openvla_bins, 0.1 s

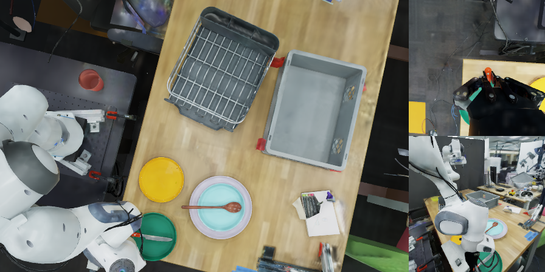R -308 369 1139, -26 2 97, 18 -98 6, 18. Camera 1207, 0 -6 -100

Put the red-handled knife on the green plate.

128 128 128 128 128 128 0
